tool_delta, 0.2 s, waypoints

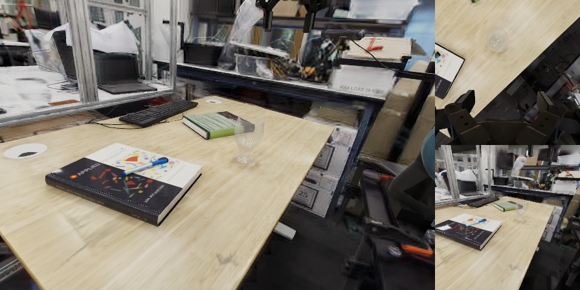R 149 -39 549, 10 100 1, 98 -10 19, 85. Camera 337, 5 42 91, 99 -11 0

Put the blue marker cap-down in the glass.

R526443512487502521500
